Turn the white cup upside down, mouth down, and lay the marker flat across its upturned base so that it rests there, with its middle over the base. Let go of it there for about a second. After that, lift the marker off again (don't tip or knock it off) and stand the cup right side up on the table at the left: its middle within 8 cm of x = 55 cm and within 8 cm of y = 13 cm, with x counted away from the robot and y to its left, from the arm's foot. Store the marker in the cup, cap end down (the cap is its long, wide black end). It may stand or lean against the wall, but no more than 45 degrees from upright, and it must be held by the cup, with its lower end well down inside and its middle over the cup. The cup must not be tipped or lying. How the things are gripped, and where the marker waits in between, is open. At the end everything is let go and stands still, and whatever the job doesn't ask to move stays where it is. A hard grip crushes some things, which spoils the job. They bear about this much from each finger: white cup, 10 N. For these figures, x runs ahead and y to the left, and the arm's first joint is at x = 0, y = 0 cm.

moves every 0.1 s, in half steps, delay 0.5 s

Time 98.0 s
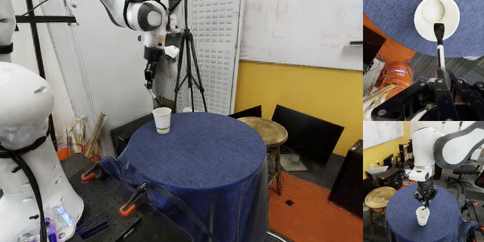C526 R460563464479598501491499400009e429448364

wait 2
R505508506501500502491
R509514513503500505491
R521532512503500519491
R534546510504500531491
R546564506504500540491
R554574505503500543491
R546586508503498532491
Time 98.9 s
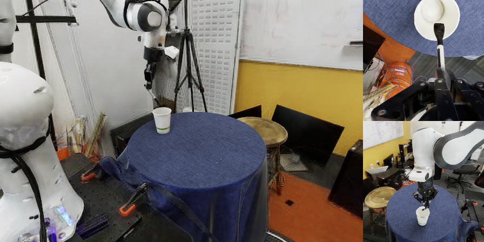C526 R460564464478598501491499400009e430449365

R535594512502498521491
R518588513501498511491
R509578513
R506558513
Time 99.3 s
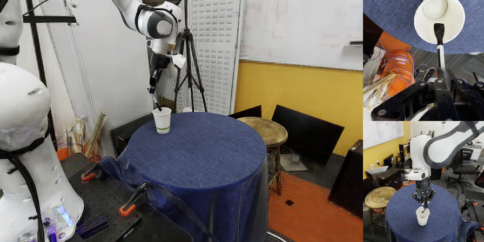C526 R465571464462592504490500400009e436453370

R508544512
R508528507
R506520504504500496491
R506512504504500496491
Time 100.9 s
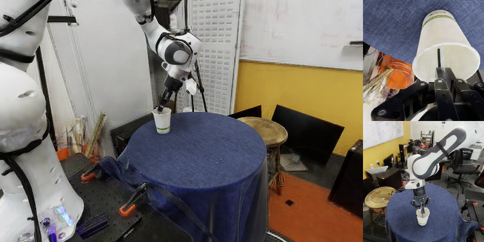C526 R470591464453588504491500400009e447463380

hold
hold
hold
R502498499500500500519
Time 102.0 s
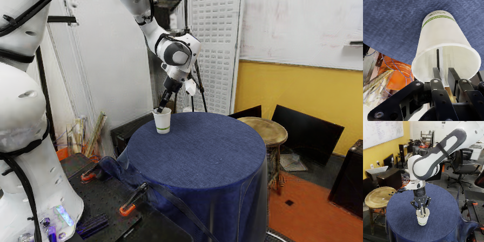C526 R469592464453588504491500400027e447463380

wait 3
R499492498
R501484497
R502466499
R503448496
R504424494498500496500
R507406492496500491500
R510382488495500480540
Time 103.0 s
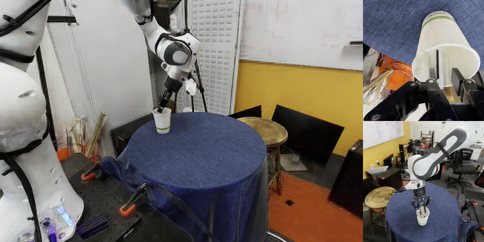C526 R470591464453588504491500400028e447463379

R513366485492500470540
R510360484491500464540
R508362480490500462540
R505392478491500469539
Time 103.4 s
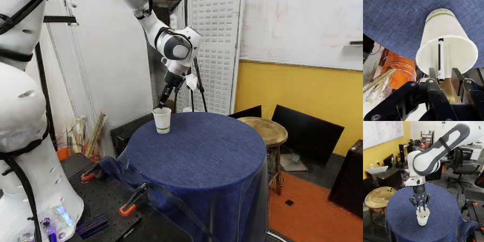C526 R471583465455589506491502400028e444459376

R504422476491502478530
R505464478492502488521
R504492480493502495512
R505506482492502497500
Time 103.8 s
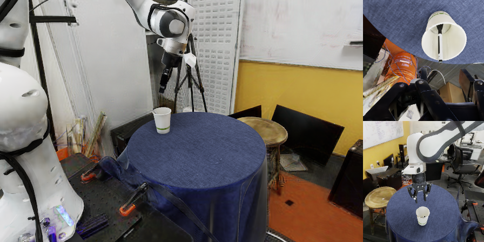C526 R474562466471596505491503400058e437453369

R503510487493502499500
R502506490493502499500
R503504492493500499500
R501504493
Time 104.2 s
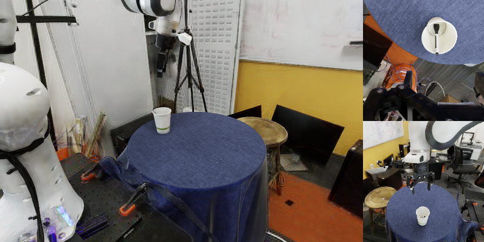C526 R474551465480598505492503400088e431449363

hold
hold
R502500504
R503500505
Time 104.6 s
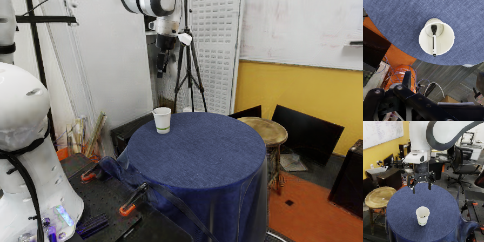C526 R475552464481598503491501400088e431448363

R503500505
R504500507
R503500505
R502500504
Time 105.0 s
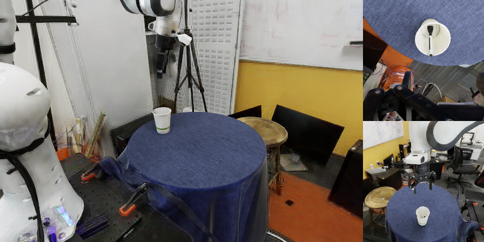C526 R474553463481598501491500400088e431448363

hold
hold
hold
hold
hold
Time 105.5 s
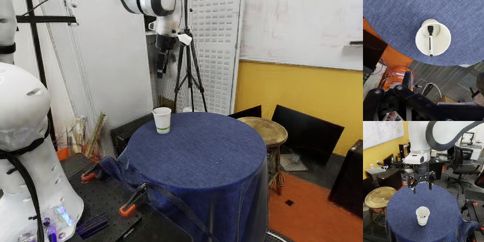C526 R475553463481598501491499400088e432449363

hold
hold
hold
hold
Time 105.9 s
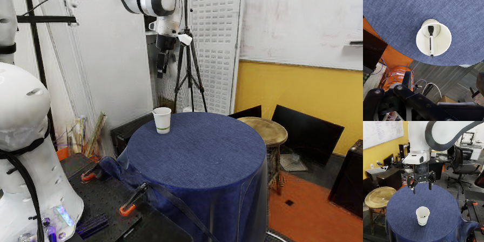C526 R475553463480598501491499400088e432449364

hold
hold
hold
hold
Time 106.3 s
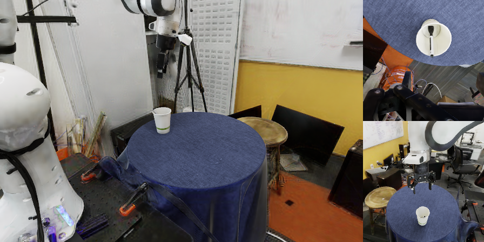C526 R475553463480598501491499400088e432449364

hold
hold
hold
hold
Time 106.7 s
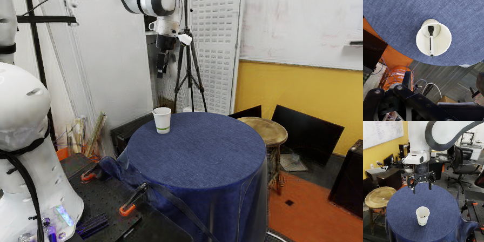C526 R475553463480598501491499400088e432449364

done
